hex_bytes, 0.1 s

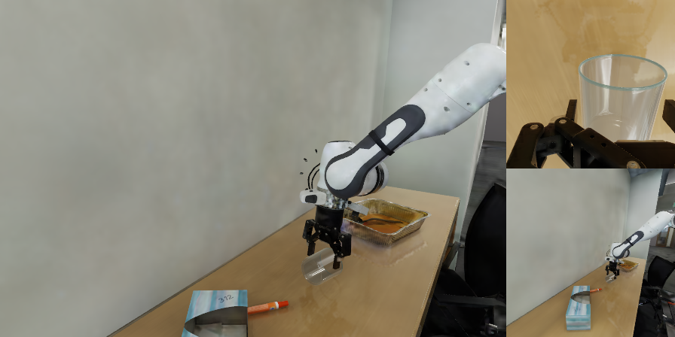R 198 465 829, -10 99 -8, 61 -1 -79, 89. Camera 518, 0 23 97, 100 0 0

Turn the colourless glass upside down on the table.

7EC8087F97FA8DA801000
